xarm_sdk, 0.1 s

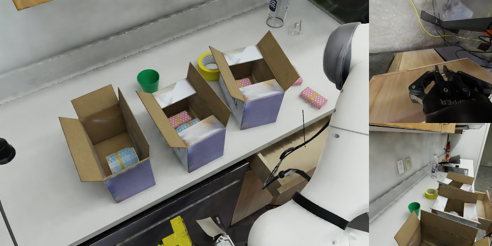R 293 -318 69, 20 35 -91, -31 91 28, 22. Camera -76 219 1060, 59 -7 -81, -17 -98 -4
arm.set_servo_cartesian([292.7, -318.0, 69.1, 162.9, 17.2, -166.1])
arm.set_gripper_position(212)

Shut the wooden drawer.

arm.set_servo_cartesian([374.5, -304.1, 60.8, 163.8, 23.2, -168.0])
arm.set_gripper_position(214)
